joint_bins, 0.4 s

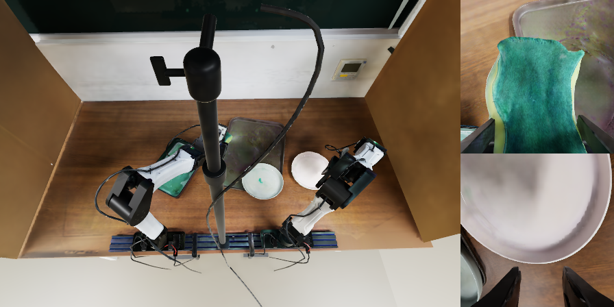R joints -49 105 76 -70 -17 -17, 240 -439 101, 13 30 -94, -50 -80 -32, 29. L joints -37 91 59 -12 -9 -7, 365 9 159, 65 -30 -69, -41 -91 0, 57. Camera -169 -26 1000, 50 -1 -87, -2 -100 0

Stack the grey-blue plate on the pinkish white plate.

148 100 97 136 130 151 80 128 128 128 128 128 128 143
